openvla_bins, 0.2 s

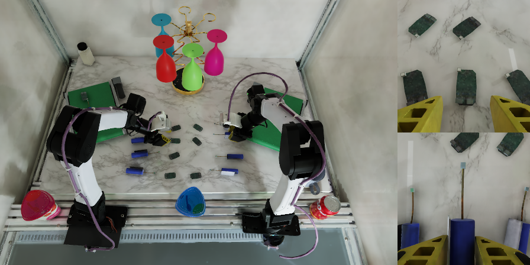R 128 8 1007, -52 43 74, -1 -87 50, 22. L -123 15 1029, 77 33 55, 0 86 -51, 41. Camera 946, 3 -49 -87

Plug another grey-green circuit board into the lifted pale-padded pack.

128 128 128 128 128 128 0 128 128 128 128 128 128 114
